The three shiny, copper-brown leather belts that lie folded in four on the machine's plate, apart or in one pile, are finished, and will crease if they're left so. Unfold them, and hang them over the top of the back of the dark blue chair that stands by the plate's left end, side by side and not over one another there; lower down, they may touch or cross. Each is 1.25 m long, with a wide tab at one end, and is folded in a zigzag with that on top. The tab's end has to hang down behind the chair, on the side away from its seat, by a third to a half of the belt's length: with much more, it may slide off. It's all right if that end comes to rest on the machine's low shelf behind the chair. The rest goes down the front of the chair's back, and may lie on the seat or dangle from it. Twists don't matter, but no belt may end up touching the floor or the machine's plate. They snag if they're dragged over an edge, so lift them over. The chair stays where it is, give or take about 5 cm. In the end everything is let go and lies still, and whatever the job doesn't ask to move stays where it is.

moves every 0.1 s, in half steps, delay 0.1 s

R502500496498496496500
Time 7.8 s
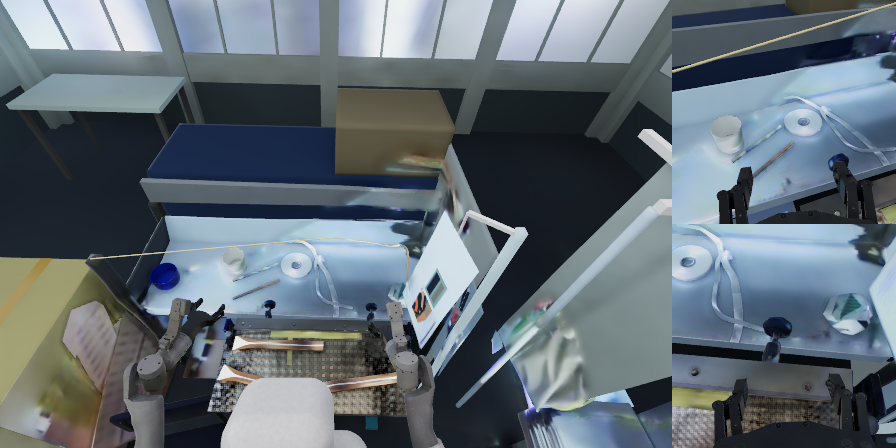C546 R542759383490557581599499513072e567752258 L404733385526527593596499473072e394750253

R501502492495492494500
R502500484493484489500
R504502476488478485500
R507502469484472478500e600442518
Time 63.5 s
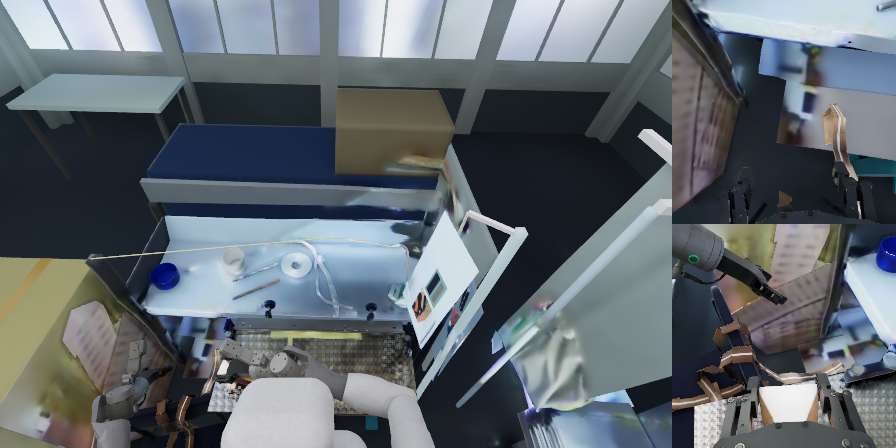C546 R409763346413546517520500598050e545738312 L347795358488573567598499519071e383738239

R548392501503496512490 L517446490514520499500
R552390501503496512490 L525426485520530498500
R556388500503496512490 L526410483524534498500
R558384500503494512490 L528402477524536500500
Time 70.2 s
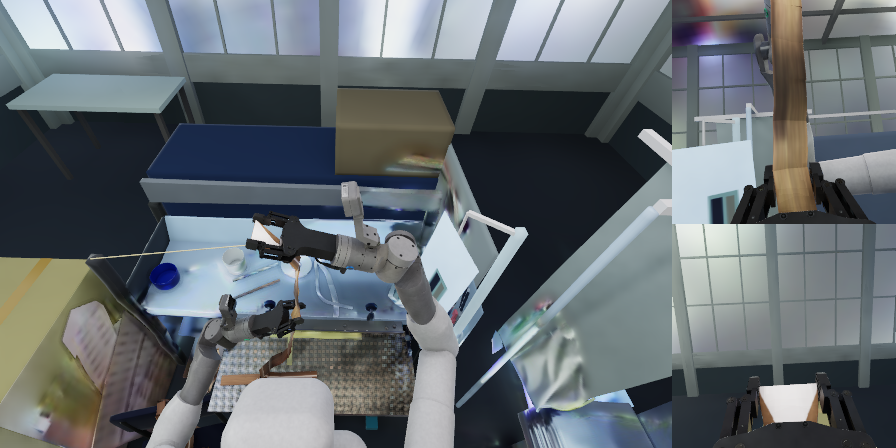C546 R463600342404472501502499600050e563690332 L482674345584445496495500400030e393748285

R542500500 L496490502500500502470
R585502502 L494478503
R611502507e583506464 L486452505501500506490
R615502509e588504455 L480436506501500510490
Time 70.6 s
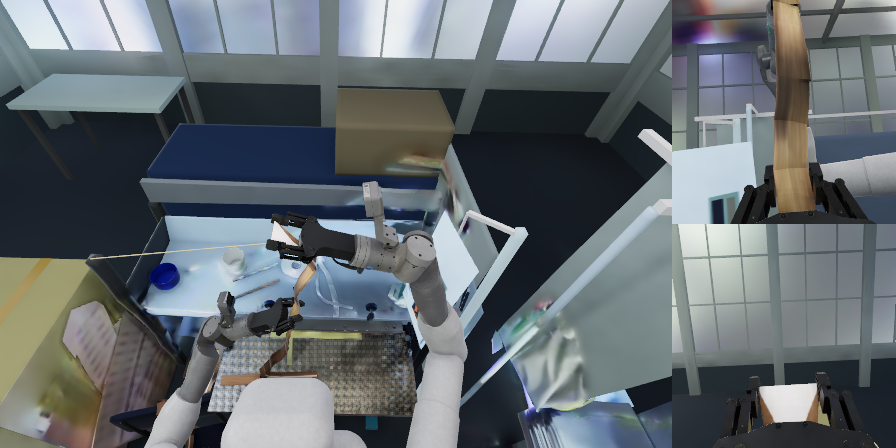C546 R474600342404472500501499600050e569691329 L481670346584446496495499400029e393746288

R622502516 L472410505503500512490
R627504520 L471394507503498514490
R619502520 L465384510505498512490
R608500519e565492445 L461380510505498510490
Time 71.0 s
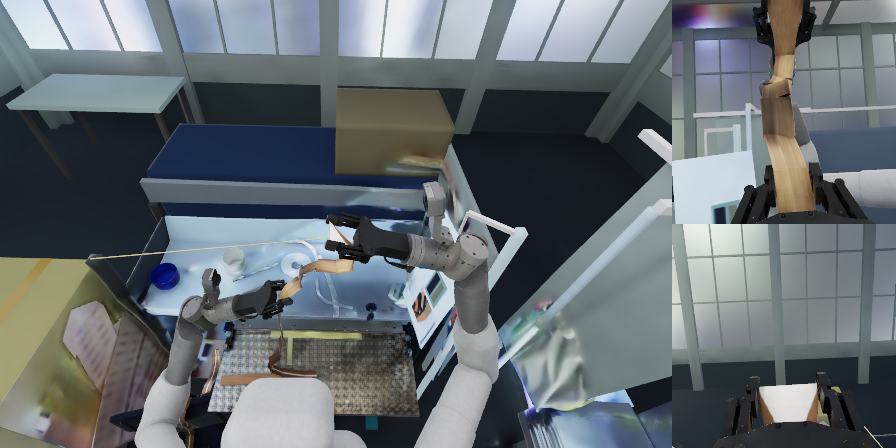C546 R498601343404473500500499600051e584692320 L477652347589454495494498400029e389737300

R590502517e559486446 L459378512503496508490
R576504519 L457376510503496508490
R554504517 L454376507504498504490
R540504514 L452374505e497408555
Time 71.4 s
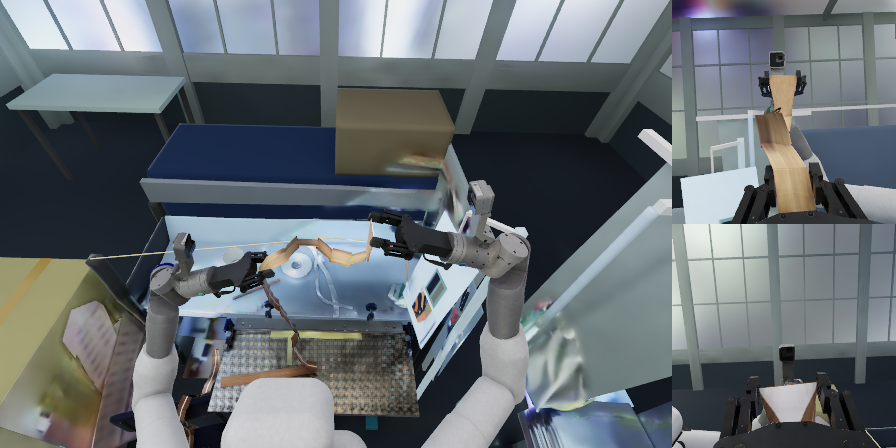C546 R515601346404472500501499600051e594690312 L469629348591460495494499400029e387721314

R519506512e520488478 L454380505
R505506512e518488480 L454382503
R493508511 L462400502
R487506507 L468416501e480424504
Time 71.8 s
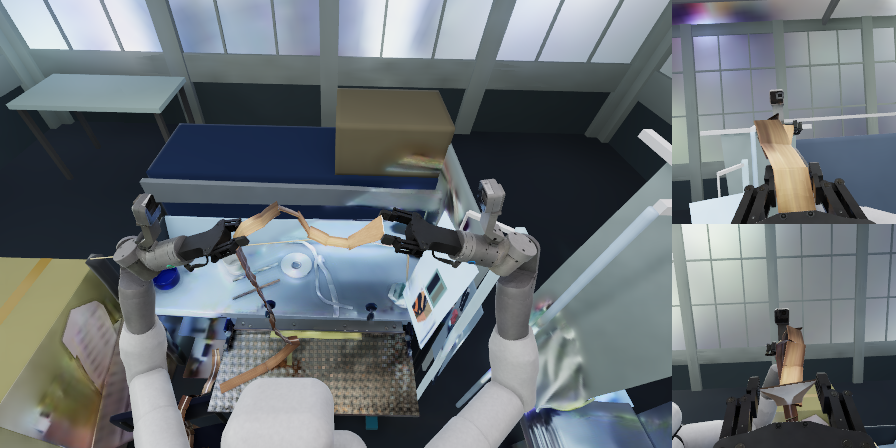C546 R519602348404472501501499600051e597689308 L461606349592460495494499400029e387704322

R486504505 L476442502e475442492
R486504505 L480460504
R492504503e505494493 L488478503
R496504500e507494491 L492490501
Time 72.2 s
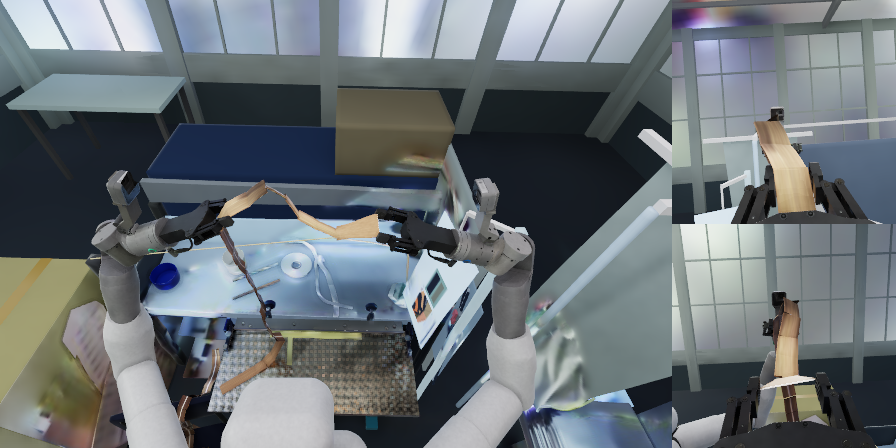C546 R517602349404472501501499600050e597689309 L457596349591460495495500400029e384694323

R498504502 L496496502
L496496500
L496496500
L496498500
L496498500
L496498500
L496498500
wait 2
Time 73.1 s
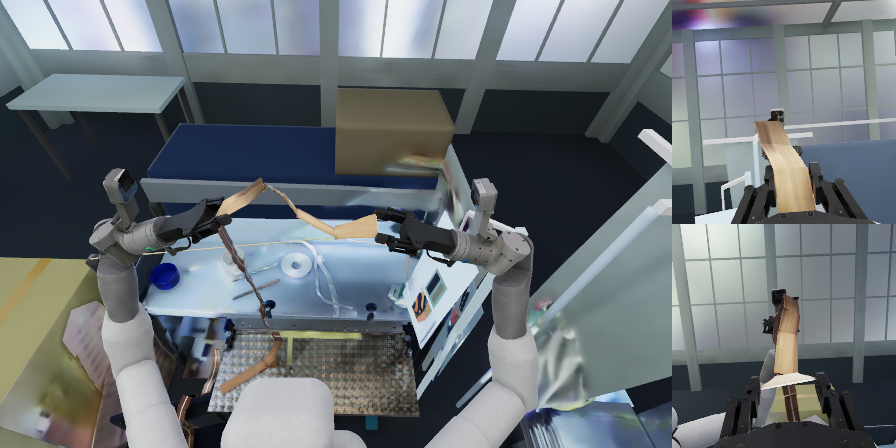C546 R517602349404472501501499600050e597688308 L457595349591460495495500400029e384693323

hold
hold
hold
R500500500500500500523
R500500500500500500523
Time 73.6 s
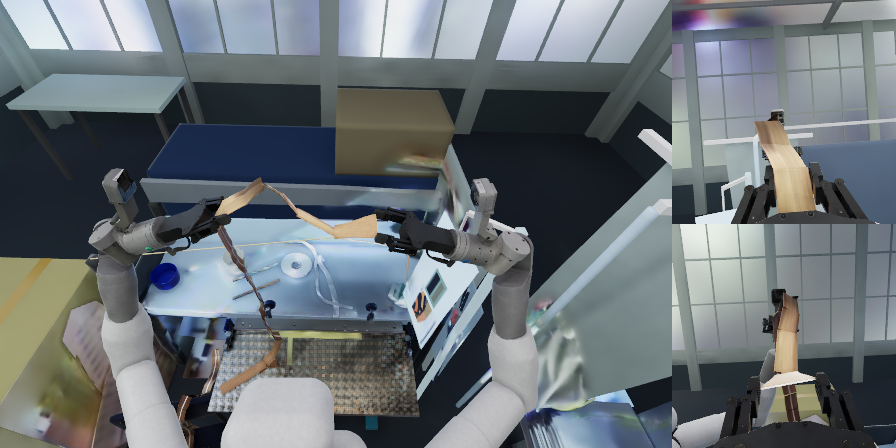C546 R516602349404472501502499600051e597688308 L456595349591459495495500400029e384693323

R500500500500500500519
R500500500500500500504 L504504500
L504504500
L504502500
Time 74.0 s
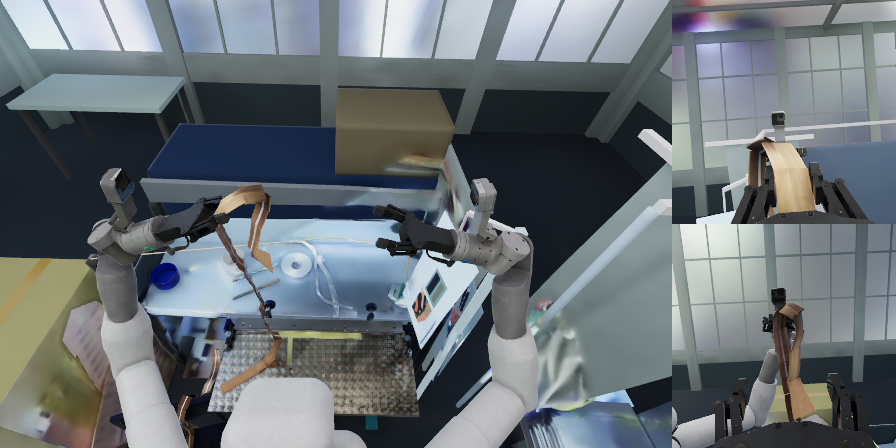C546 R516603349404472501502499600071e597688308 L456594350591459496495500400029e384693323

L504502500
L498488500502496496490
L494474501501492492490
L486444501504486483490
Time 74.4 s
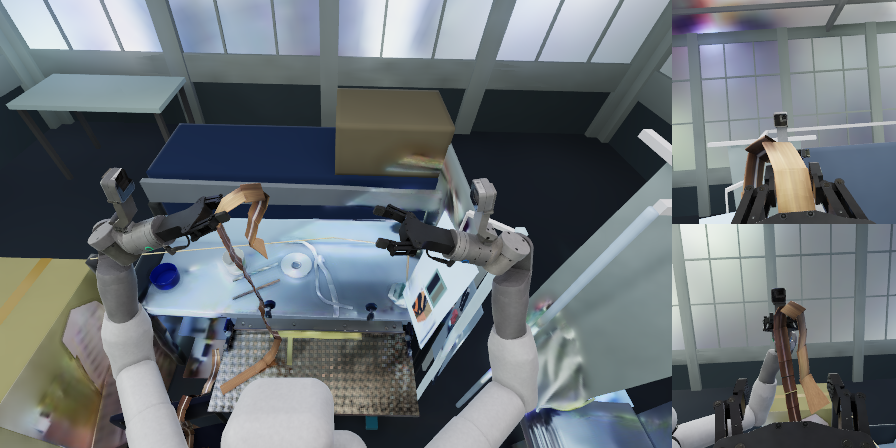C546 R516603349404472501502500600071e597688308 L456593350591458498497500400029e384693323

L478422502506478477490e498482500
R494510499500500498500 L470394499509472471490e505474506
R486520499e511500487 L466378503511464467490
R472544501499500494500e512508483 L464364498510464463490
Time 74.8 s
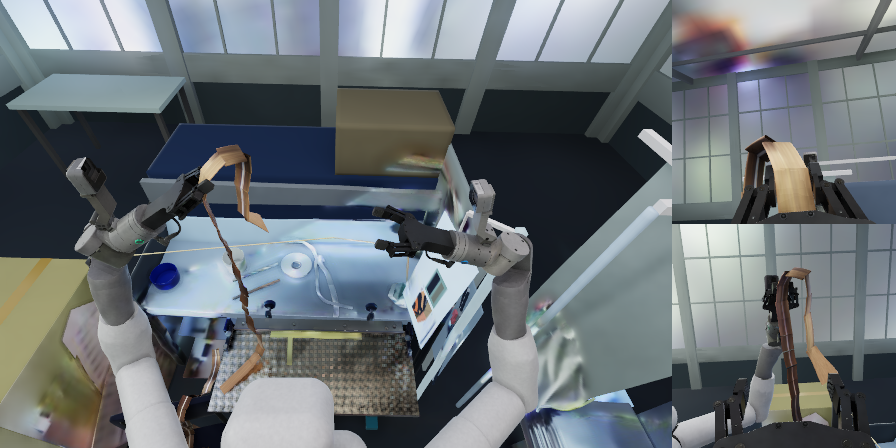C546 R516604348404473501501499600071e598688308 L450575353580442512517502401029e386689324

R460564502499500488500 L463362496510464461490
R448580499499500486500 L445374475510468463490
R441588498499500486500 L431390457509474469490
R440596498499500486500 L412432424508488479490
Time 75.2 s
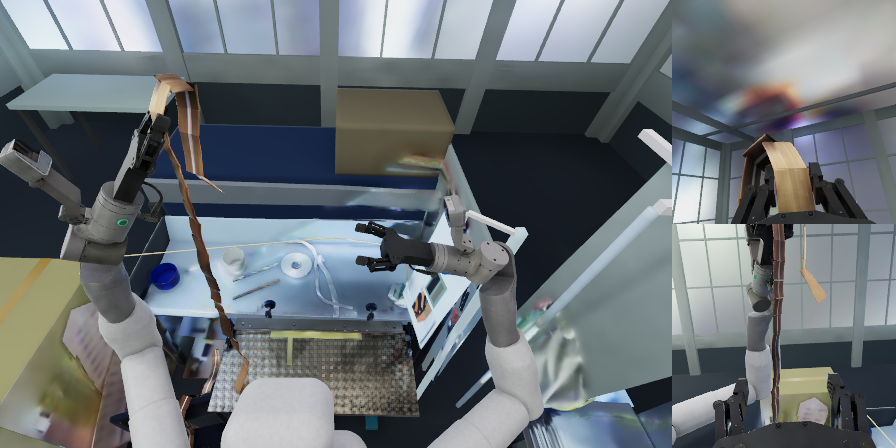C546 R507616348402480502502499600071e599691305 L440549352557422526542500409029e390680327

R440596498499500486500 L402470401505502489490e481492488
R439596496499498486500e494534501 L391492396503506494490e472502483
R439596494499498486500e490534505 L391498392503508494490
R439592490499498486500 L391500394504506496490
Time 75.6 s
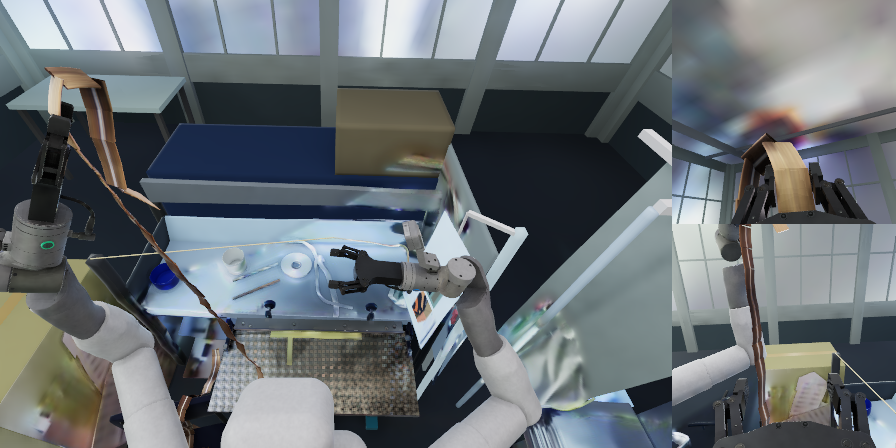C546 R494636348400491502502499600071e599697303 L421544333551417524541499409029e386677324

R439592490499498486500 L391500394504506496490
R439592488499498486500 L388512401504506496490
R440594484499498486500 L386526409504506496490
R440594480499496486500 L389558439501502494490
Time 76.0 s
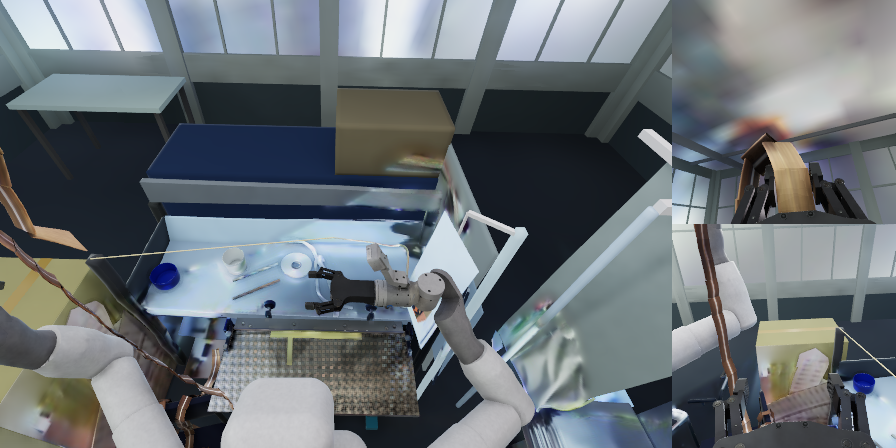C546 R482655346400502502502499600071e598702304 L400546312551416519535500406029e378679317

R440594480499496486500e479536512 L396588464501500494490
R441592476499496486500e477538512 L408610487500496496490
R441592472497496486500 L413618495500496496490
R443592472499496486500 L427626497498488496490e495608470
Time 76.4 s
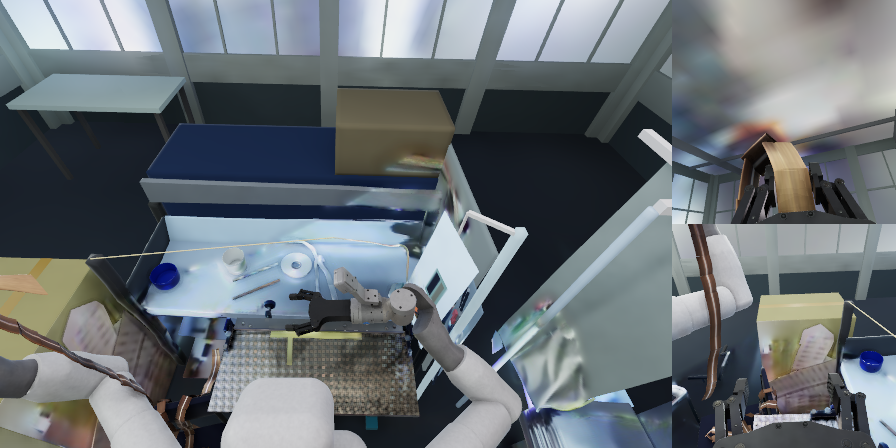C546 R470674343401512501501499600071e594708306 L380564304549415518535501406029e373692312

R443592470499496486500 L438630498498482496490e501612466
R442590468499496488500 L462638500496470500490
R442592466499496486500 L474642499494462503490
R442592468499496486500 L485642491496456502490e527628431
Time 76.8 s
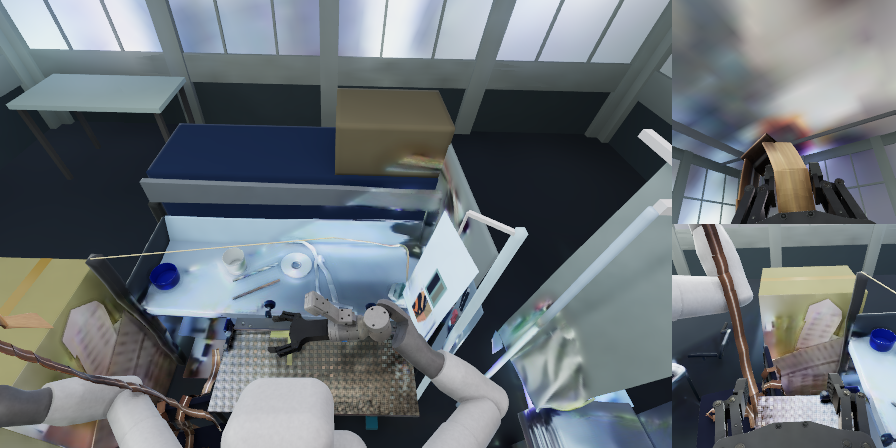C546 R459693338403522500499499600071e589713308 L370592303546415526550500413029e376714307

R442590468499494486500 L489644495494454503490
R444592465497494486500e455540515 L494648501490454503490
R444592467497496486500e453542511 L493646495492454503490e579612426
R442590468497498488500 L493646491488454505490e585602405
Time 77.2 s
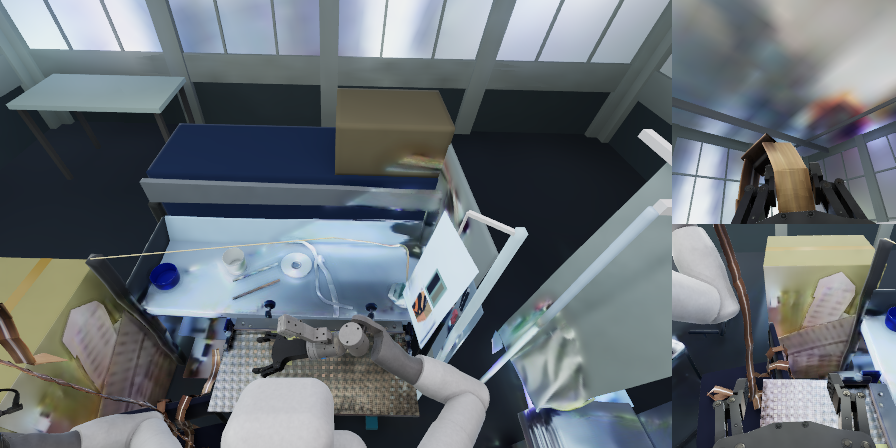C546 R447712332406533497497499600071e582719312 L368621302537417543575500434029e385738293

R443592470499496486500 L491644491482454506490
R451582471499496488500 L487632487462462506490
R457570476499498490500 L482620484448470505490e546532315
R468550481497498492500 L478606482440472506490e534502298
